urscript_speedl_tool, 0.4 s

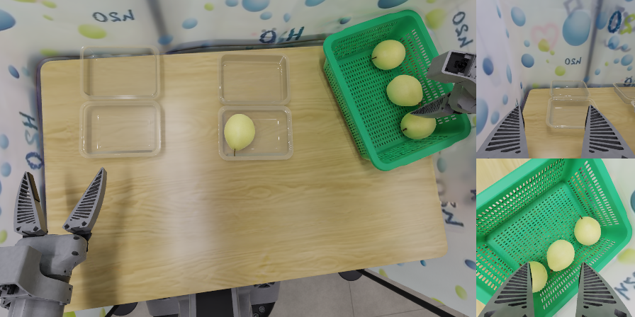R 487 579 227, 12 96 24, 27 -26 93, 93. L -265 555 29, -6 39 92, 100 0 7, 119. Base. Camera 712, 10 99 12, 100 -10 0

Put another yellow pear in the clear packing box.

speedl(in_tool([0.000, 0.035, 0.093, -0.08, 0.04, -0.13]), a=5) # right
rq_move(58) # right
speedl(in_tool([0.000, 0.000, 0.000, 0.00, 0.00, 0.00]), a=5) # left
rq_move(2) # left
set_base([0.000, 0.000, 0.000])
